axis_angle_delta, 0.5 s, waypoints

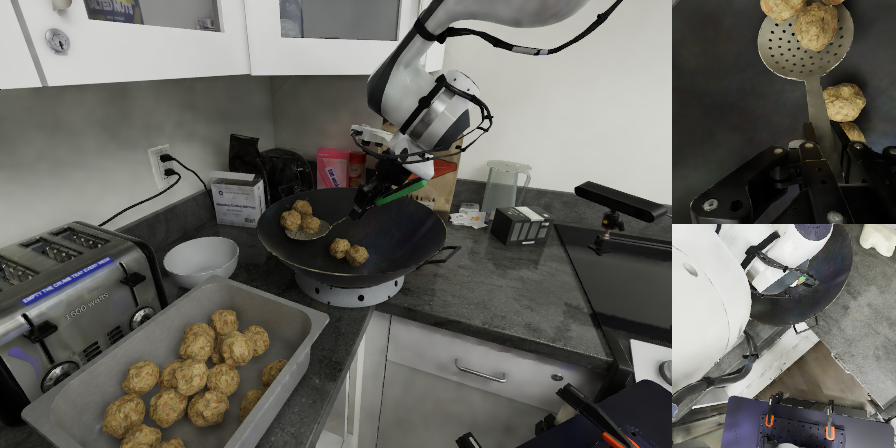R 640 15 168, 34 44 -83, 49 -84 -24, 17. Camera 47 362 492, 80 -39 -46, -44 -90 1

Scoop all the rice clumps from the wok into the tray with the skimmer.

position: 0.3 -2.6 -4.7; rotation: 0.74 -0.44 0.50 17.7; gripper: 0.0
